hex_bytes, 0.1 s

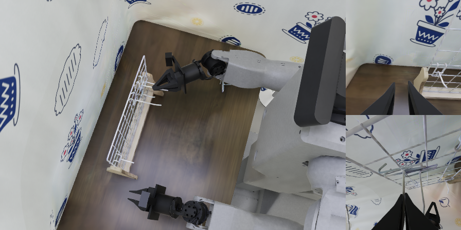R -57 1102 379, -90 -9 -42, 7 94 -34, 4. L -128 1152 42, -90 37 24, 25 -2 97, 19. Camera 1431, 0 97 25, 100 0 0

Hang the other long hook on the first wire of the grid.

81881C806800800800FFF800800800800800800C86
